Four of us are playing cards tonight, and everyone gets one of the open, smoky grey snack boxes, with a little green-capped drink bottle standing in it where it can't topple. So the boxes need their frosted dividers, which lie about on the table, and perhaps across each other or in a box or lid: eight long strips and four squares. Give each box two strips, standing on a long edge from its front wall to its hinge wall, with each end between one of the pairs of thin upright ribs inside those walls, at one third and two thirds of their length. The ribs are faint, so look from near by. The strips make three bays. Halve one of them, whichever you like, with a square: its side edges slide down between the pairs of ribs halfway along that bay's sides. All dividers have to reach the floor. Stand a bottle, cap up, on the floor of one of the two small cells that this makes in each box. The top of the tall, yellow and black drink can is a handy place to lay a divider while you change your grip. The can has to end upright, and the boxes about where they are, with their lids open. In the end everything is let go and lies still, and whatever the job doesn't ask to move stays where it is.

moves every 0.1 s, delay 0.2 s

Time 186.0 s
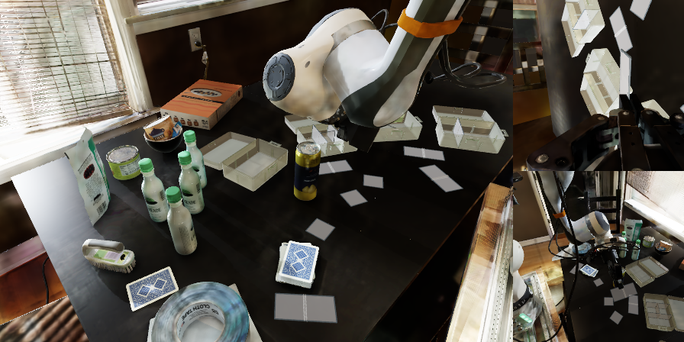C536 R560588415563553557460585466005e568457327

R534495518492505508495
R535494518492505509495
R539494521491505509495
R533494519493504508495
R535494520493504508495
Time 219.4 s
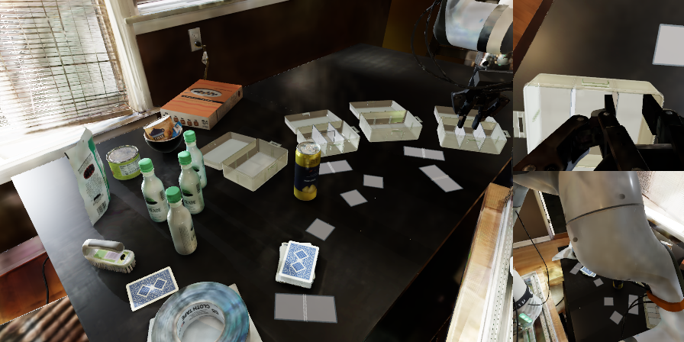C536 R641616450499600503402499522033e587475379

R462498471499492500506
R458499469499491500505
R465498474499493500500
R463499473499492500500
R462499473500492500500
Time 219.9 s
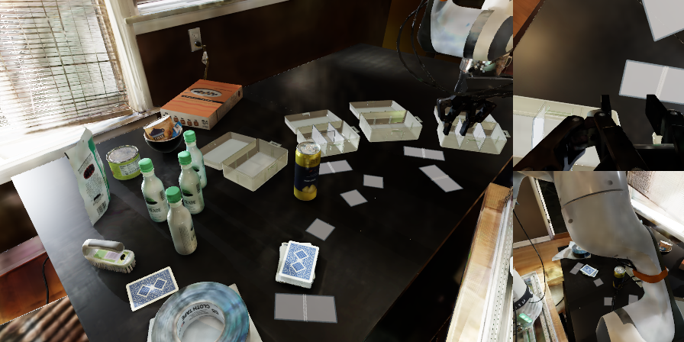C536 R628617442500600502401500513039e582470372

R459499471500492500500
R466499474500493500500
R464499474500493500506
R462499473500494500506
R458499471500493500505
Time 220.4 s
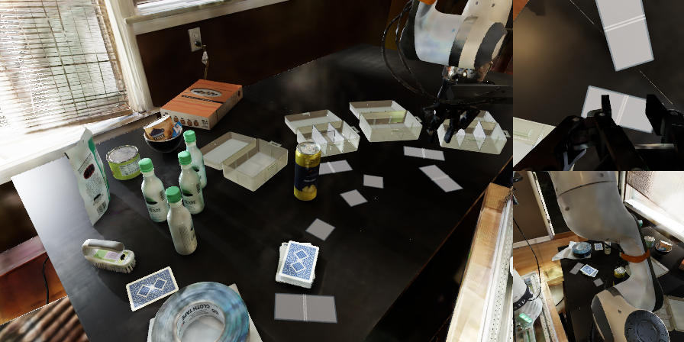C536 R614618435500600501400500504040e579466366

R465499476500495500500
R464499475500495500500
R463499474500495500500
R459500472500495500500
R466499476500496500500
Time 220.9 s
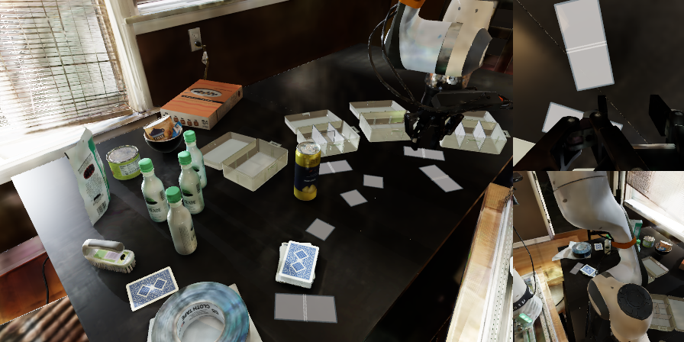C536 R602618427500600501400500494045e577464360

R464500475500496500507
R463500475500495500507
R460500472500495500505
R467500476500496500500
R466500475500496500500
